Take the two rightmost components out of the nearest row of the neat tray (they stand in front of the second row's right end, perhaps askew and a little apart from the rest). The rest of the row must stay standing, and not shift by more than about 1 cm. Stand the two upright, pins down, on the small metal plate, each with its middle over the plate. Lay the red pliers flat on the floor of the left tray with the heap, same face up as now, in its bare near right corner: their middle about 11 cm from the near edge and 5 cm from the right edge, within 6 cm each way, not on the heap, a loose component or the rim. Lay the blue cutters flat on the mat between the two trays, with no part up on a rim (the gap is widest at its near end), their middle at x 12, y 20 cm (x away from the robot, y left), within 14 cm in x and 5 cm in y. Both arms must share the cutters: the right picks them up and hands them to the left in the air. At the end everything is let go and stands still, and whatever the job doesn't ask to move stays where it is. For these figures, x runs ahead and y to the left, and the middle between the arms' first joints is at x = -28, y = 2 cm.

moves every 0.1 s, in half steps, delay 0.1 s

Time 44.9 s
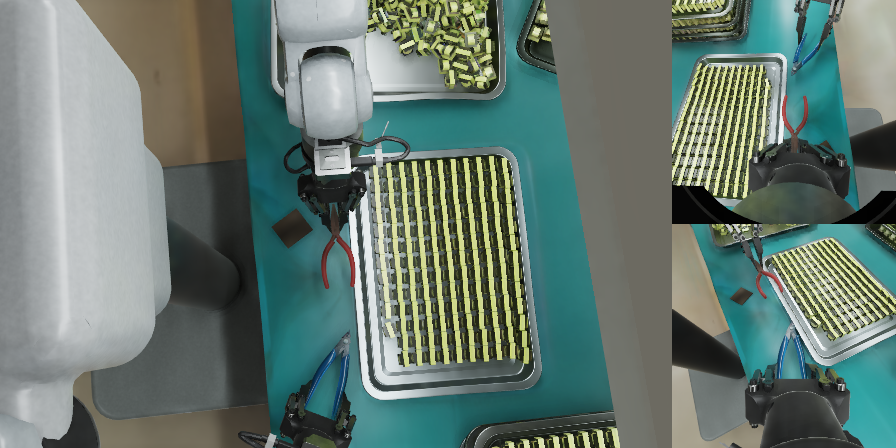C581 R495757232511587548595505469050e440640140 L498756292510591460401504484013e484639394

R515480621502474497490 L489494576497442501490e427490558
R504498616497468498490 L493496581499442502490
R496502618498468499490 L496496581499440502490
R493504607501472498490 L493498578499440502490e430492539
R493504593501476498490 L494496577498440499490e441486529
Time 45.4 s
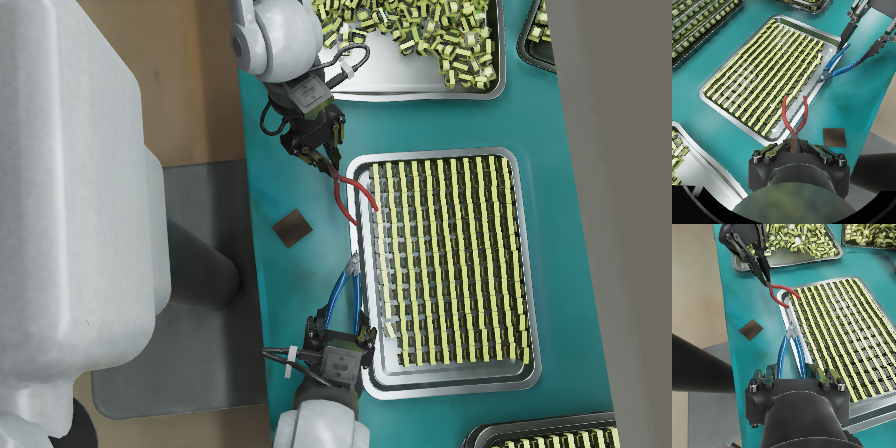C581 R500753260505586551599503487050e486628155 L497756313530591470425503434013e463640409

R493504571501482498490 L495498582500442500490
R494504558501484498490 L495500582499442502490
R494502532500492500490 L499504583500440500490
R498500515 L501508584500440500490
R497500505 L504514583500442500490e469494508
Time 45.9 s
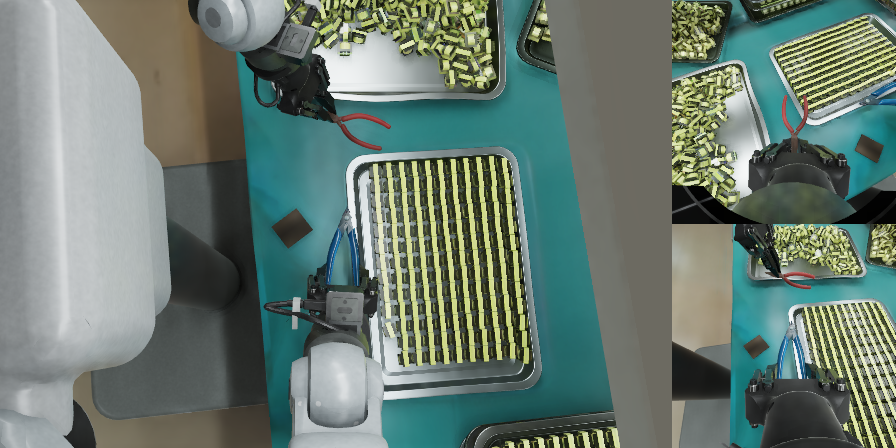C581 R500754273500586551600501498050e500630167 L496756335541591490470503405013e447639416

L509518586500442500490e482492505
L509520582500450500490
L509518572501456498490
L507516556503464499490e503496499
Re506492506 L506512542500472500490e511492498
